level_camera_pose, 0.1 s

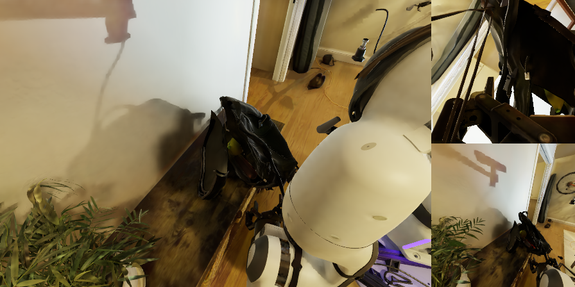R 182 668 324, 23 30 92, -82 57 2, 87. Camera 782, 0 76 66, 100 0 0
R545667331523530592418557502087

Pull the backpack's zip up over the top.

R546668333521530593418557500048
